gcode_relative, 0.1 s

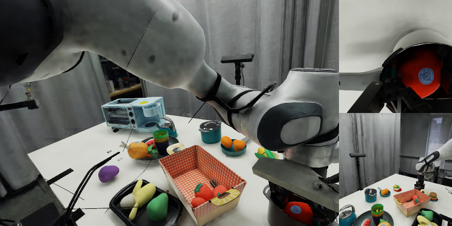R 580 -441 57, 0 0 -100, 20 98 0, 57. Camera 186 -465 464, 66 68 -31, 67 -72 -16

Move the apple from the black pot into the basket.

G91 G1 X0.0 Y0.0 Z0.0 A0.0 B0.0 C0.0 S17.6
